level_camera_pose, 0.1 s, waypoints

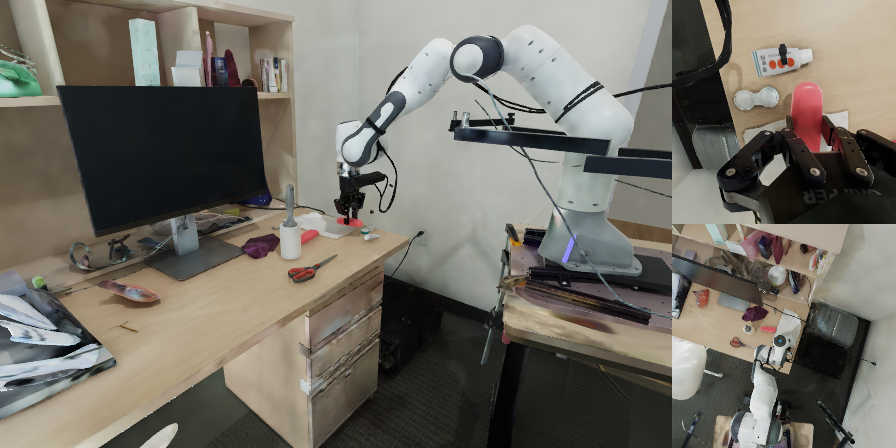R 55 462 1249, 4 100 -1, -72 3 -69, 39. Camera 521, 0 36 93, 100 0 0
R514615562504600499428503431039

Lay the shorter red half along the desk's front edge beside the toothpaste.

R517613559500600500449500414000
